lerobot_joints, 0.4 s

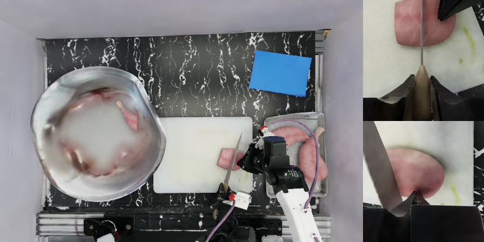R joints 5 97 63 -50 -17 24, 282 -222 57, 9 28 -96, -29 -91 -29, 0. L joints -79 123 93 -30 -45 -45, 191 -158 76, 76 -23 -61, -31 -95 -3, 20. Camera 455 0 852, -2 1 -100, 0 -100 -1
{"right_j1.pos": 4.6, "right_j2.pos": 96.6, "right_j3.pos": 62.7, "right_j4.pos": -49.6, "right_j5.pos": -16.5, "right_j6.pos": 24.4, "right_grip.pos": 0, "left_j1.pos": -79.0, "left_j2.pos": 122.6, "left_j3.pos": 93.3, "left_j4.pos": -29.9, "left_j5.pos": -44.6, "left_j6.pos": -45.3, "left_grip.pos": 23}

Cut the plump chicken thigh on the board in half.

{"right_j1.pos": 4.6, "right_j2.pos": 98.6, "right_j3.pos": 62.8, "right_j4.pos": -48.5, "right_j5.pos": -16.2, "right_j6.pos": 24.8, "right_grip.pos": 0, "left_j1.pos": -79.0, "left_j2.pos": 122.7, "left_j3.pos": 93.6, "left_j4.pos": -29.3, "left_j5.pos": -45.0, "left_j6.pos": -45.1, "left_grip.pos": 0}
